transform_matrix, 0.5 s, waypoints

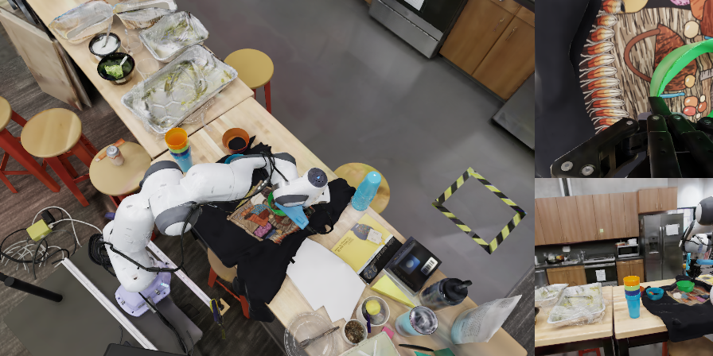R 545 -278 79, -1 17 -99, 4 98 17, 2. Camera 19 -553 1449, 36 29 -89, 64 -77 1
matrix: -0.999 0.045 -0.015 0.545 0.042 0.985 0.167 -0.278 0.022 0.167 -0.986 0.079; gripper: 0.002

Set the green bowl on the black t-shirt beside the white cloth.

matrix: -0.999 0.032 0.008 0.554 0.033 0.982 0.187 -0.279 -0.002 0.187 -0.982 0.073; gripper: 0.000
